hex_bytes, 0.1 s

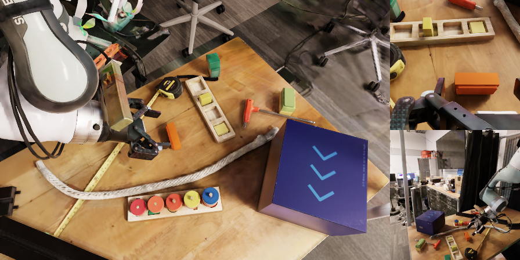R -76 542 275, 74 63 24, 31 0 -95, 81. Camera 602, 0 89 45, 100 0 0

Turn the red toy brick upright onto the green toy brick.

800800800800800800000
